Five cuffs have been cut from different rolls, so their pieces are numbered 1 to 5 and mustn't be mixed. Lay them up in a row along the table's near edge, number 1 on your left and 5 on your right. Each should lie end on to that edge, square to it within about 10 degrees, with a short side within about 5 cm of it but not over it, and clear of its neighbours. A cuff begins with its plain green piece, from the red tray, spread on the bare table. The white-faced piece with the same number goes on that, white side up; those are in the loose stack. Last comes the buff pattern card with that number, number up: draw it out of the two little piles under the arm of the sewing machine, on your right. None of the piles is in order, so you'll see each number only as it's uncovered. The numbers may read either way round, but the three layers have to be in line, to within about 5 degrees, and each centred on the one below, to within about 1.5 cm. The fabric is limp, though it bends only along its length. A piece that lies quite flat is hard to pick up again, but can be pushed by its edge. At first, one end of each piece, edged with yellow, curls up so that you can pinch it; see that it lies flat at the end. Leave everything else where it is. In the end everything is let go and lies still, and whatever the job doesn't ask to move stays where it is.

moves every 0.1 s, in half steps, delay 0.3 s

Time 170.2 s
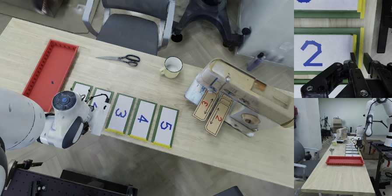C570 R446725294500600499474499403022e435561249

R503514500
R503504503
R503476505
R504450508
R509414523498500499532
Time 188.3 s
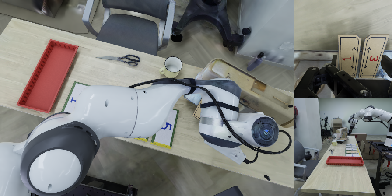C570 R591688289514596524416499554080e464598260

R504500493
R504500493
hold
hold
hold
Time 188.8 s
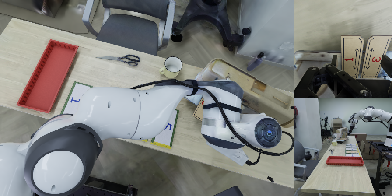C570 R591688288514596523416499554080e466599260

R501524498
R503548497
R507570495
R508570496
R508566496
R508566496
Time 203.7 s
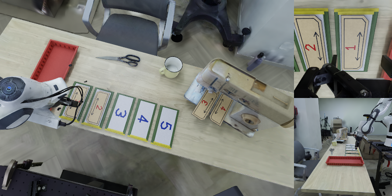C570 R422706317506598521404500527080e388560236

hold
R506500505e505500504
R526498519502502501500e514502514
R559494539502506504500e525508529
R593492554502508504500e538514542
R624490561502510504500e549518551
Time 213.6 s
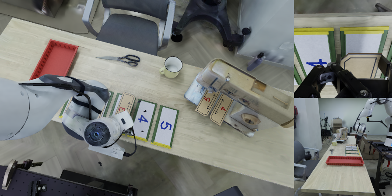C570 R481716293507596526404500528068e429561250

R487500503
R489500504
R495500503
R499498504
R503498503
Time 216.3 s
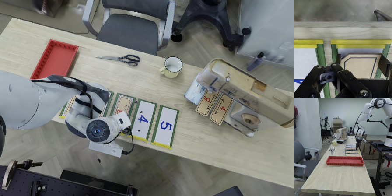C570 R478729293505597522404499527071e427570258

R500446503
R503420518
R507414532
R509424536
R506436531
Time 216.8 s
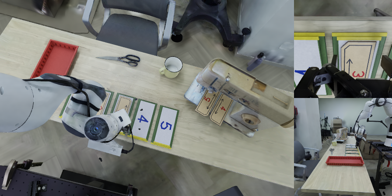C570 R478719296506597522404499527080e427564253

R501470511
R499492502
R501506493
hold
hold
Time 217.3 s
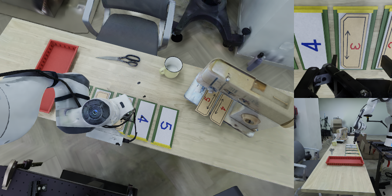C570 R480706302505597522404499527080e427555244

hold
hold
R509500505e500502503
R534500515502506501500e507510511
R569500529505512504500e518520522
R609498538506516505500e531532531
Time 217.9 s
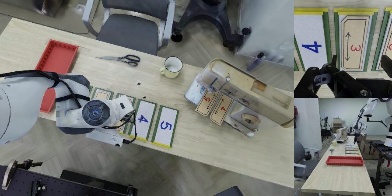C570 R480706302505597522404499527080e428556245

R642494542509520505500e543540536
R668488538510522503500e552548538
R687482528510520500500e559556539
R702474514508518499500e564562535
R705468501506516499500e572568529
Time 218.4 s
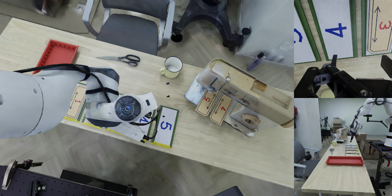C570 R506705310507596527409495540080e434563250

R700464484504514498500e576572521
R688464471500510497500e578572513
R666464463497506497500e574570504
R641470458493502499500e569568498
R615476455492502501500e563564493
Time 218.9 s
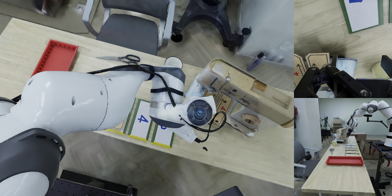C570 R564695308514594531416494554080e454580257

R590484458492500501500e554556488
R566490467492498501500e544544487
R543494476493500502500e532534490
R524496486e518520494
R508498494e507508498
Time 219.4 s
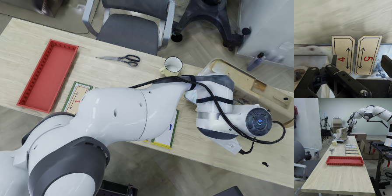C570 R592690297515596526416498555080e469594256

hold
hold
hold
hold
R501524496
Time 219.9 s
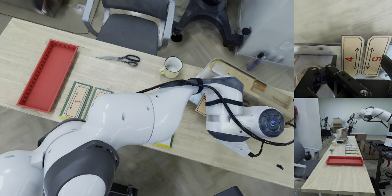C570 R595689295514596524417499555080e473599255

R502548494
R504570495
R508570496
R508564496
R508566496
R507568498
R509558502
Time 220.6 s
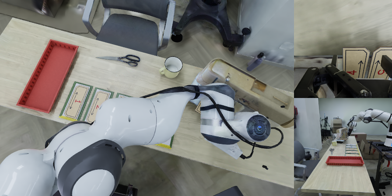C570 R595704293514596523417499555080e475605255

R509546505
R511522512
R511508515
R511500515
R508500509
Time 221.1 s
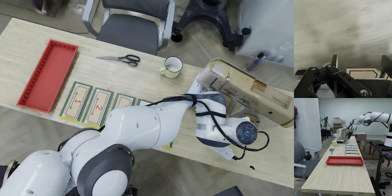C570 R597719293514596523417499555080e478615253

R506502502
hold
R496500502
R491498505
R488498508
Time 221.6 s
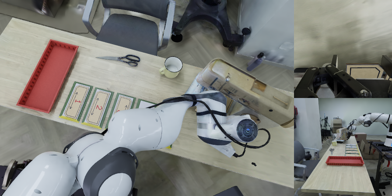C570 R599719296514596524417499555080e480618252

R489498507
R491498505
R489498504
R493498502
hold
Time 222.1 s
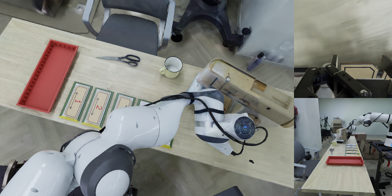C570 R596719297514596524417499555080e478617253

R507496495500500500494
R512492495500500500494
R511494499
R506498502
R506500508
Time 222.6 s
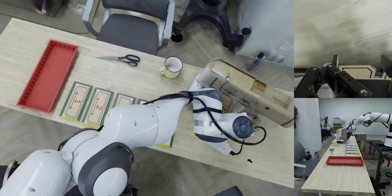C570 R596718297515596524417499556074e478617253

R508498512
R511498509
R509500508
R510500510
R508498509
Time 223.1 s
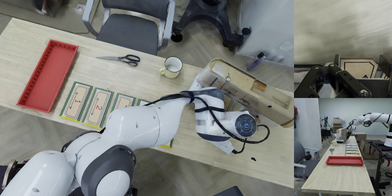C570 R598718299514596524417499555074e479618252

R505498504
hold
R499500502499500502460
R499500502500500500460
R500500500498500499460
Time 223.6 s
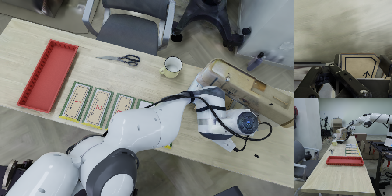C570 R599718301514596524417499555074e481620250

R501500498498500499460
R500500500500500500460e504492495
R501500498500500500460e507492495
hold
hold
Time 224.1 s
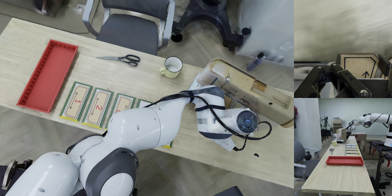C570 R599718301514596523417499555068e481620251

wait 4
R490490484
R480480468
R464478449
R457486446
R457494439
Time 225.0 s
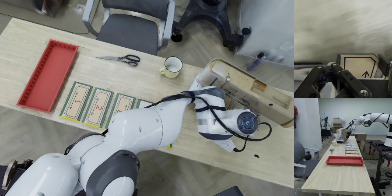C570 R598716298514596523417499555068e479615251

R460492441
R459488443
R459490443
R450492454500498500490
R441492464
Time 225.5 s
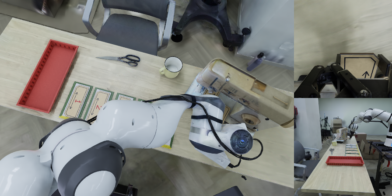C570 R587714283514596523417499555068e471601256

R439492470501496498490
R435498485501494498490
R432500501501492498490
R431500511501492498490
R429500511501494498490
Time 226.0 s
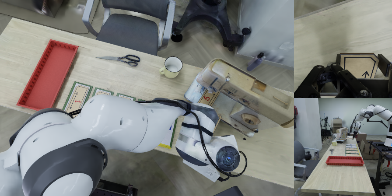C570 R573713273513596523415499553068e464589257

R431502511500492500490
R434500510501492498490
R433502512501492498490
R431500511501492498490
R433500512500494500490
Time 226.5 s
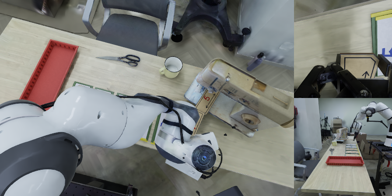C570 R555714277511596524411499546068e454581258

R432500513501494498490
R430502512501492498490
R431502511501492498490
R434500510500494500490
R434500510501494498490
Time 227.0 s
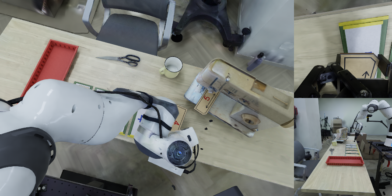C570 R536715280510596525408499539068e445575258

R433502512501492498490
R437502510501492498490
R464500506
R471498504500498500490
R471500504502496501490
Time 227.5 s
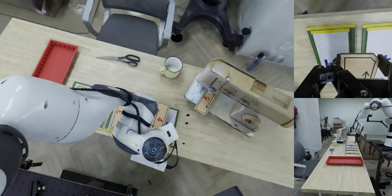C570 R519716283508596526405499532068e438570256

R464500506
R472498505
R487498503
R490498502501498498490
R489500501
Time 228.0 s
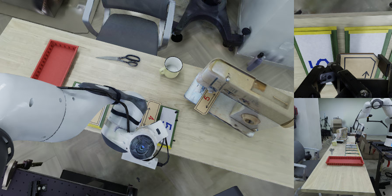C570 R511716285507596526405499530068e434568255

R485500503
R485498503500498500490
R486498504
R486498501
R493498499
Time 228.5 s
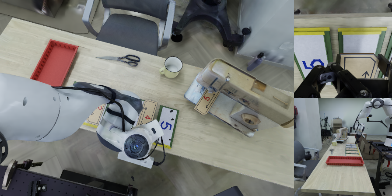C570 R508716286507596526404499528068e432567255

hold
hold
hold
R500522500497500500490
R498546499494500501490
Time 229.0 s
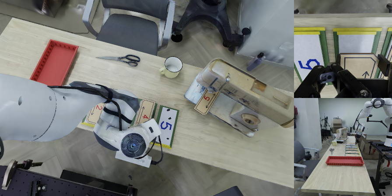C570 R506716286507596526404499528068e432568256

R499556502494500501490
R500546503496500502490
R502524504
R504518501
R503516503497500500490
R500514503
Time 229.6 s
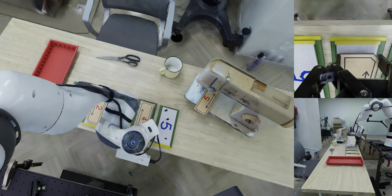C570 R505726285506597522404499527068e432574260

R499508502
hold
R503500500500500500514
R502500501500500500512
R502498501500500500512
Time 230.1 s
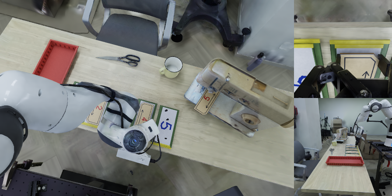C570 R506729286505598521404499527068e432577262

R500498500500500500506
R502472501
R500446503
R502418520
R504412532
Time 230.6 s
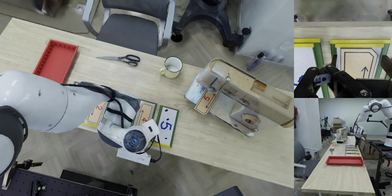C570 R506728286505598521404499527080e432576261

R508424538
R506436531
R503470513
R499490502
R498504496
